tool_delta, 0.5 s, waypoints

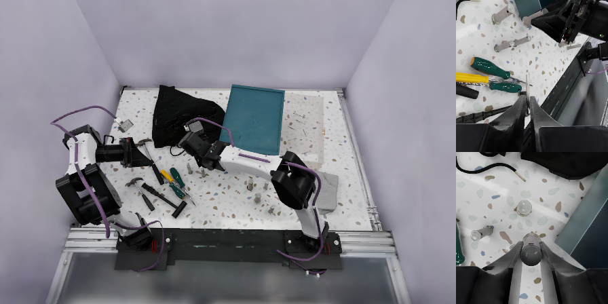R -104 875 489, -22 72 66, 91 -9 40, 20. L -291 798 426, 83 46 31, 55 -71 -44, 3. Camera 979, -1 87 50, 100 1 0

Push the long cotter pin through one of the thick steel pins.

R457515471506505505480 L500500500500500500497
